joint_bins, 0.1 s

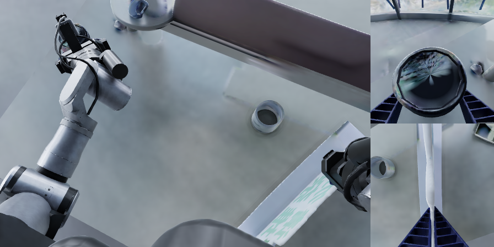R joints -68 -66 51 -121 -73 92 2, 368 -200 217, 25 -5 -97, -40 -92 -5, 6. L joints -21 23 7 -84 -29 66 25, 472 533 109, 48 72 -50, 84 -55 1, 81. Camera 132 33 875, 32 15 -94, 43 -90 0

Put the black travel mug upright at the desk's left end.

128 128 128 128 128 128 128 0 128 128 128 129 127 127 127 116
